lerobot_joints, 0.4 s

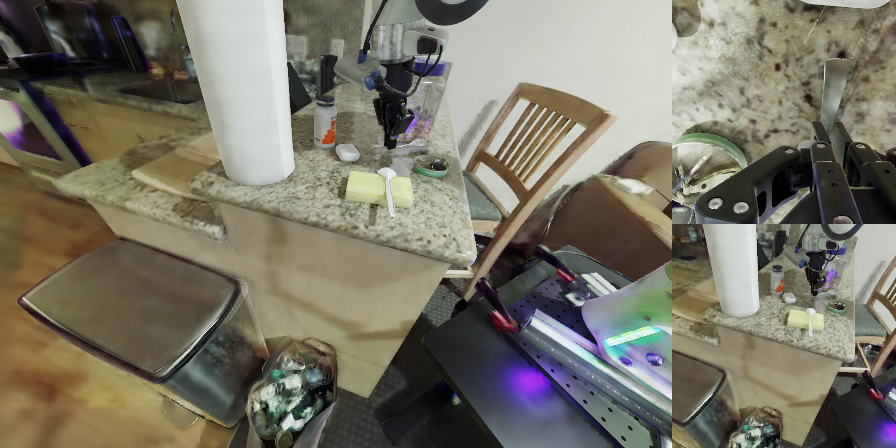R joints -26 14 53 -119 -23 120 137, 504 197 26, -3 -19 -98, 99 -14 0, 9. Camera 97 570 238, 64 -38 -66, -47 -88 6
{"j1.pos": -26.1, "j2.pos": 13.7, "j3.pos": 53.3, "j4.pos": -119.3, "j5.pos": -23.1, "j6.pos": 119.7, "j7.pos": 136.5, "grip.pos": 10}

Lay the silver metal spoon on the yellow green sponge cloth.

{"j1.pos": -26.6, "j2.pos": 9.6, "j3.pos": 54.3, "j4.pos": -118.7, "j5.pos": -19.8, "j6.pos": 116.4, "j7.pos": 133.3, "grip.pos": 0}
